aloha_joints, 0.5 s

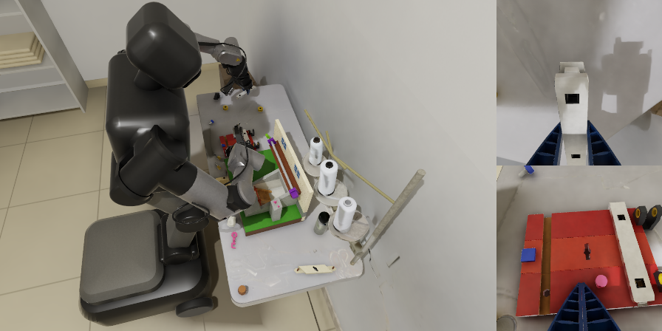R joints -45 -17 72 -76 115 -31 55, 268 187 24, 1 73 -69, 100 0 1, 0. L joints -27 71 -38 -68 -108 -52 58, 391 539 56, 22 11 -97, -50 86 -2, 21. Camera 115 -677 1085, 14 58 -80, 97 -23 0
[-0.473, 1.233, -0.667, -1.191, -1.882, -0.904, 1.011, 0.21, -0.792, -0.300, 1.252, -1.329, 2.013, -0.546, 0.958, 0.00]

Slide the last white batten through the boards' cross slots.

[-0.298, 1.324, -0.673, -1.789, -2.208, -1.135, -0.093, 0.00, -0.791, -0.303, 1.260, -1.321, 2.017, -0.556, 0.961, 0.00]
